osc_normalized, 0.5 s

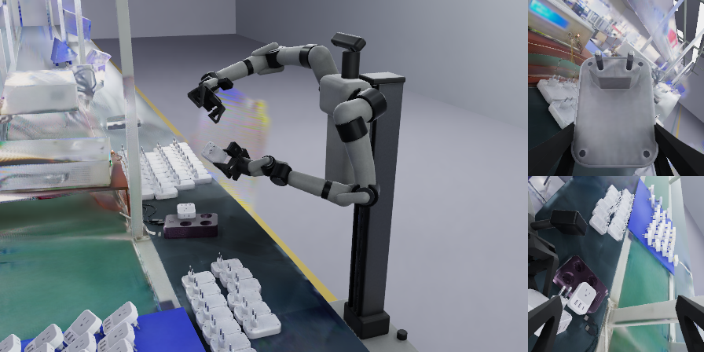R 442 -160 356, 15 89 -43, 67 23 71, 90. L 412 -138 195, 61 -79 10, -67 -44 60, 56. Camera 921 1695 819, -32 -88 -34, -94 35 0

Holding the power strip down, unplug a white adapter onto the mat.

[0.001, 0.004, 0.005, -0.508, -0.200, 0.093, -0.99, -0.041, -0.374, -0.217, 0.528, -0.028, -0.144, 0.66]
